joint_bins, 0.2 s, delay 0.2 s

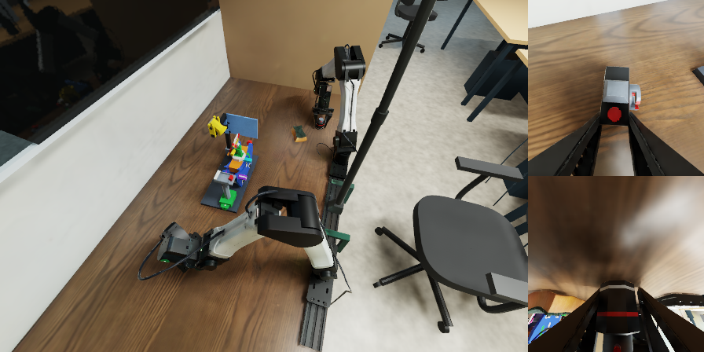R joints -66 121 76 -74 -7 10, 124 -473 16, -11 49 -86, -98 -22 0, 46. L joints 18 110 60 -2 26 28, 455 327 50, 66 -23 -71, -32 -95 0, 33. Camera 117 508 782, 19 -59 -79, -95 -31 0

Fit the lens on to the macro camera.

128 126 130 123 128 128 69 128 121 135 114 128 128 50
